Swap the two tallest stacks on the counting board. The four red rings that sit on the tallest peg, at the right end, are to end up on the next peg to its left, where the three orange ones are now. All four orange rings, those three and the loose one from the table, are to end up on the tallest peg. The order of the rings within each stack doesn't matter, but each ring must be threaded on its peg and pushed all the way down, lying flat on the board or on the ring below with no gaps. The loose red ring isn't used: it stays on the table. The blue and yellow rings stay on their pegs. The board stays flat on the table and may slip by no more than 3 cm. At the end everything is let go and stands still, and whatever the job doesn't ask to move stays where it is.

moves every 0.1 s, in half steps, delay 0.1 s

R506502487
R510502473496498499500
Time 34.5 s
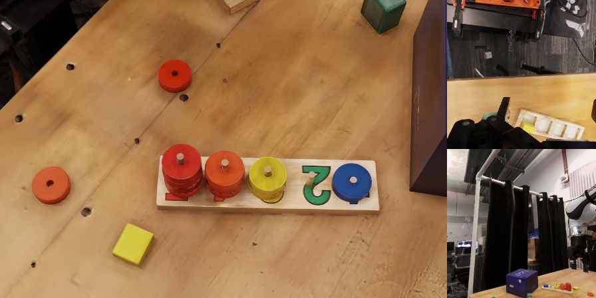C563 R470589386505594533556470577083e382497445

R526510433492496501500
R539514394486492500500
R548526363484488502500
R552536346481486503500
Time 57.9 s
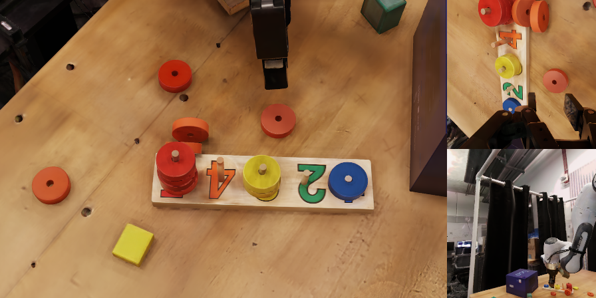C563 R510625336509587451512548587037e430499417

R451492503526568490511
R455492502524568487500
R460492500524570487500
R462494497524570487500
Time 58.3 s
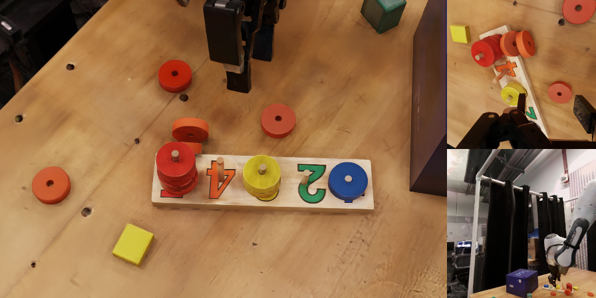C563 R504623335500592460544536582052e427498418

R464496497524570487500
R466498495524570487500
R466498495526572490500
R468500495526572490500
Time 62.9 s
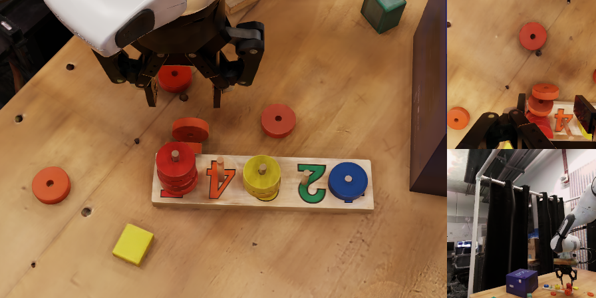C563 R489626331499600501600501497052e428500412

R506526489496496497500
R506524487496494497500
R506528487496494497500
R508530487
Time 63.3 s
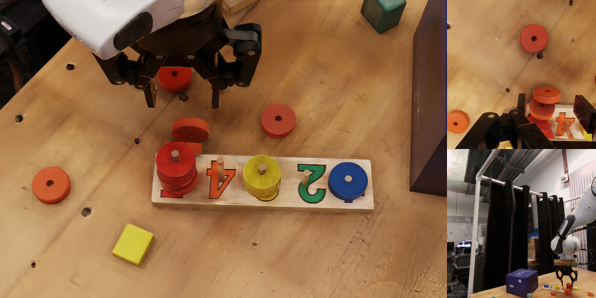C563 R489628331499600501600501497052e429500412

R508530487
R508530485
R508532485
R508528485
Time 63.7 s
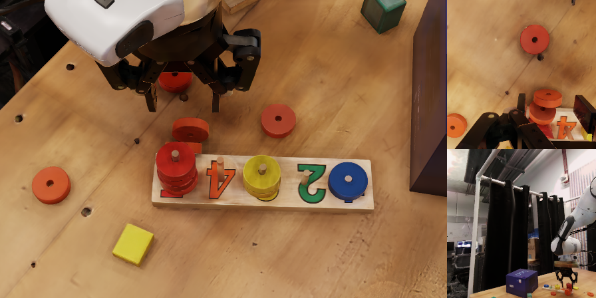C563 R489630331500600501600500498052e430501412

R508530485
R508532485
R506528487
R506530487
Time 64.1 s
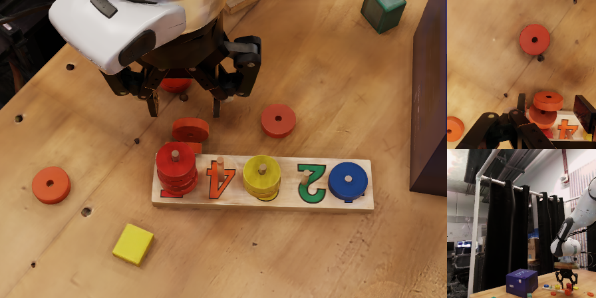C563 R489632331500600501600500498052e431502411

R506532487
R508528485
R506530485
R506530485
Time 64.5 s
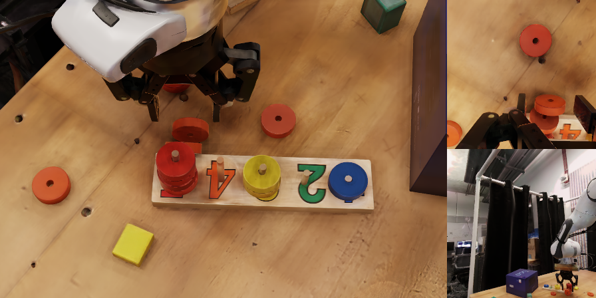C563 R489634331500600501600500498052e433502410

R506528485
R506526487
R508524487
R508522487496496499490
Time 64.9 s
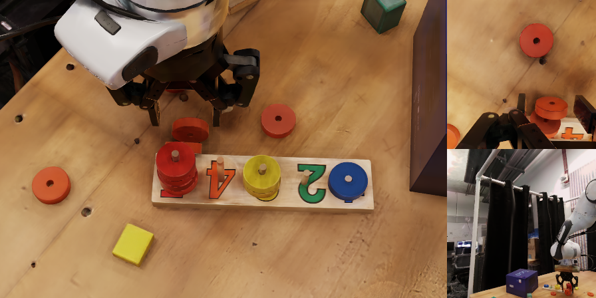C563 R489636331500600501600500498052e434503410

R506520487496496499490
R506518485496496499460
R506516485496496499460
R506514485496496499460
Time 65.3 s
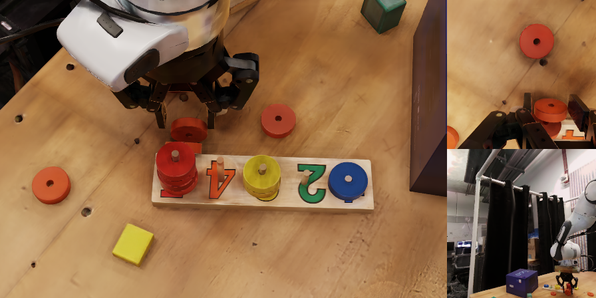C563 R489637331499600501600501498038e434503410

R506514485496496499465
R506514489498498500465
R503514490498498500465
R503514490
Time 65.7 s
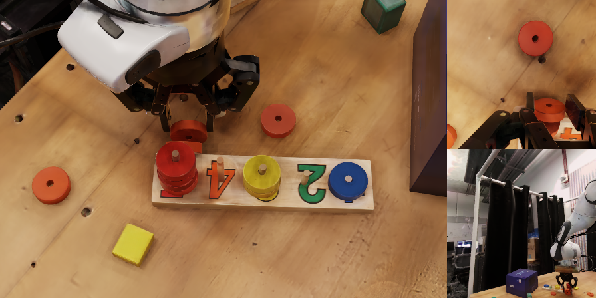C563 R489637330500600500600500499035e434503410

R503514492
R503514494
R501514494
R500500500
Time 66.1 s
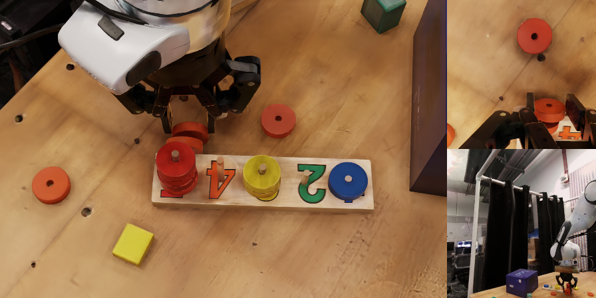C563 R490637330501600500600499499035e435503410

hold
hold
hold
R500500500500500500514
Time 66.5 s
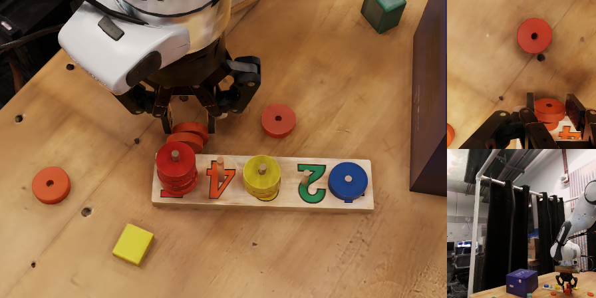C563 R490637330501600500600499499035e435504409

R500500500500500500507
R500500500500500500507
hold
R502494498
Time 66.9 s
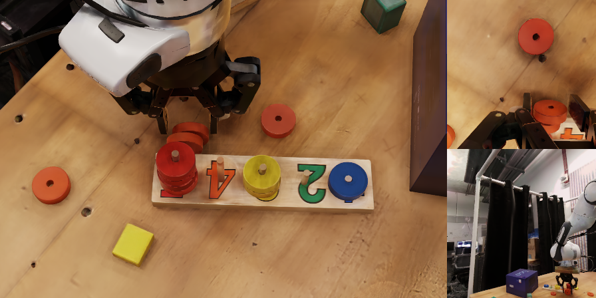C563 R489638330500600500600500499042e435504409

R504492499
R504492499
R502494500
R500494502
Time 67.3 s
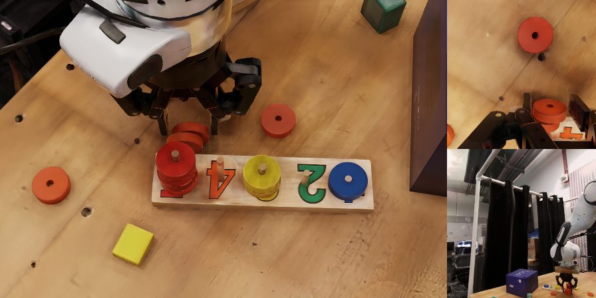C563 R490638330500600500600500499042e435504409

R500496502
R499496504
R500500502
R500502500
R500504500502500500500
R500508498
R500508498
R500508498
R498508498502500502460
R498508498502500502460
R498508498502500502460
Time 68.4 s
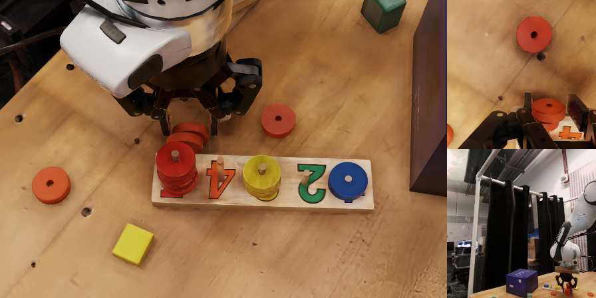C563 R490638329500600500600500499038e435504409

R498508500502500502465
R498508500502500502465
R498508500502500502465
R498508500
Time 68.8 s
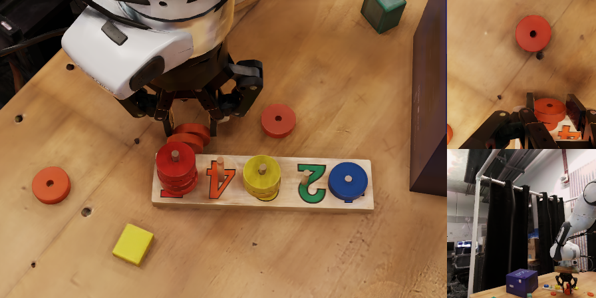C563 R490638329500600500600500499036e436504409

R496508501
R496508501
R496508501
R496508501
R496508501
R496508501
R496508501
R496508501
R496508501
R496508501
R496508501
R496508501500500502514
R496508501500500502512
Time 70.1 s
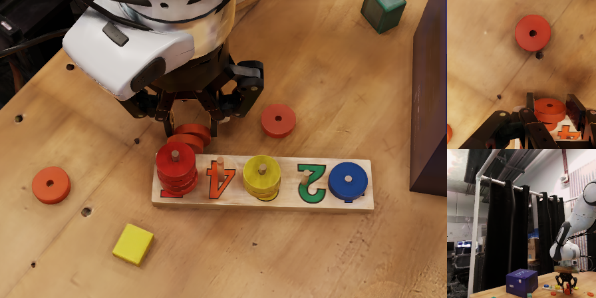C563 R490638329500600500600500499036e436504409

R496508501500500502512
R498506502500500500507
hold
R504492499
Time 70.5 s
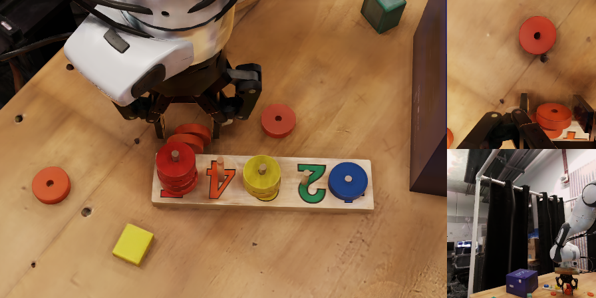C563 R489640330498600501600502499048e437505409

R505490497
R504490499
R502492500
R502494502
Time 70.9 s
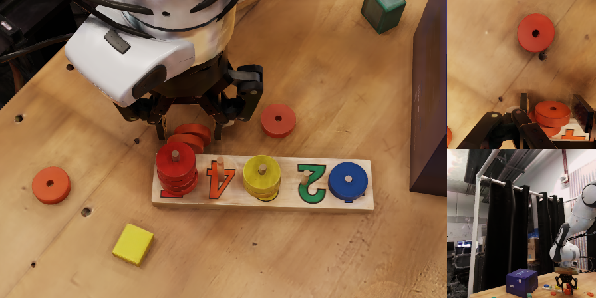C563 R490640329499600500600501499048e437505408

R499494504
R500496502
R500500502
R500504500
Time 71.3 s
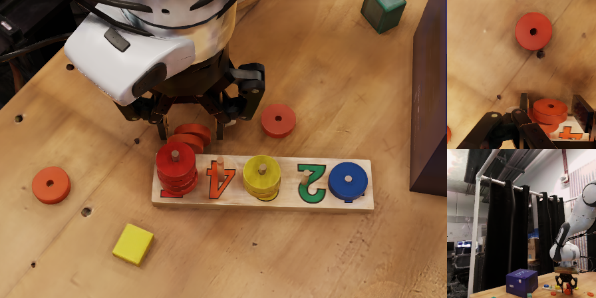C563 R490639329500600500600500499048e437505409

R500506500
R498506500
R498504500
R498504500
R500504500
R500504500
R500504500
R498504500
R498504500
R498504500
R498504500
R500504500
R500504498
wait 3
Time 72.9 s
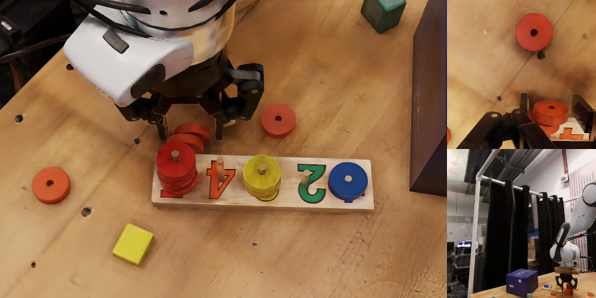C563 R490639329500600500600500499048e437505408

hold
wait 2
R502498498500500500494
R502498500500500500494
R502498500500500500494
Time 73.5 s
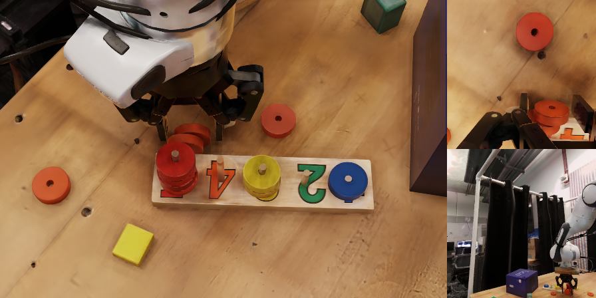C563 R490640329500600500600500499045e437505408

R502498500
R502498500
R502498500
R500500500
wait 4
R500500500500500502460
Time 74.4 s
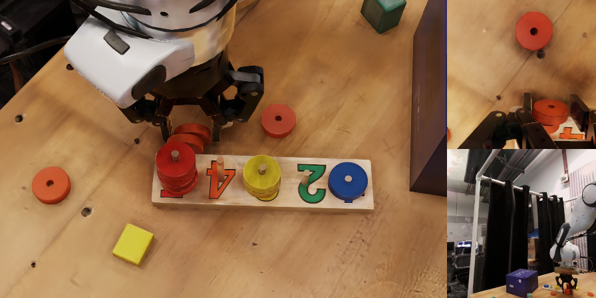C563 R490639329500600500600500499041e437505408

R500500500500500502460
R500500500500500502461
R498500500502500502464
R498500500502502502464
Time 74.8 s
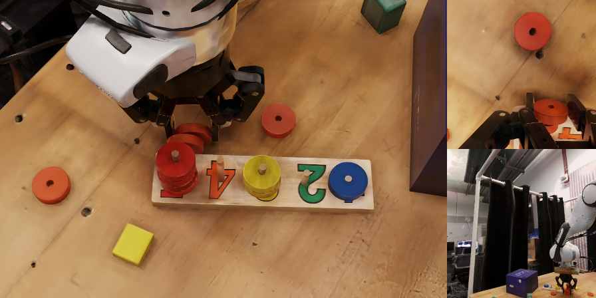C563 R490639329500600500600500500036e437505408

R498500500502502502464
hold
hold
hold
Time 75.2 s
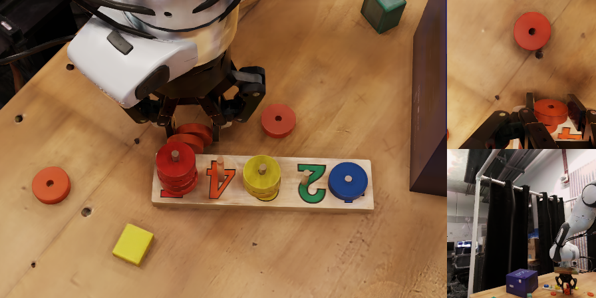C563 R490639329500600500600500500036e437505408

hold
hold
hold
hold
